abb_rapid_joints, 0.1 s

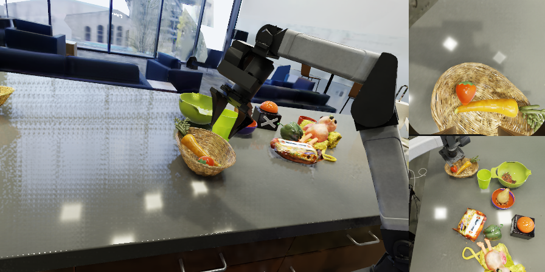R joints 30 125 129 -84 -29 -95, 375 263 120, -11 49 -86, 81 55 21, 59. Camera -133 549 344, 83 -39 -40, -33 -92 21
MoveAbsJ [29.6,125.2,129.0,-84.5,-29.0,-95.3], vmax, fine, tool0;
g_MoveTo 58.5;

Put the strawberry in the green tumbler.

MoveAbsJ [33.4,129.4,129.3,-84.9,-25.3,-93.2], vmax, fine, tool0;
g_MoveTo 56.3;
